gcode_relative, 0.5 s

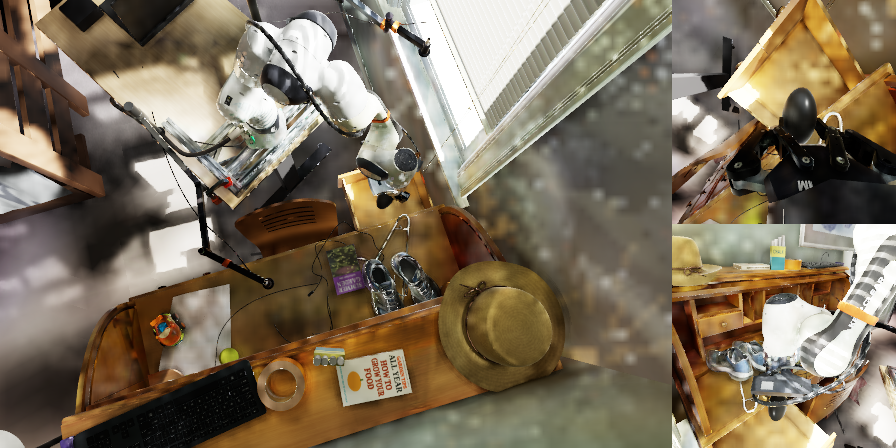R 497 121 253, 1 -5 -100, 97 26 -1, 58. Camera 615 -272 1642, -13 13 -98, 72 69 0

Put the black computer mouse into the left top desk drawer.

G91 G1 X5.0 Y51.4 Z-48.2 A0.1 B0.0 C5.4 S18.5
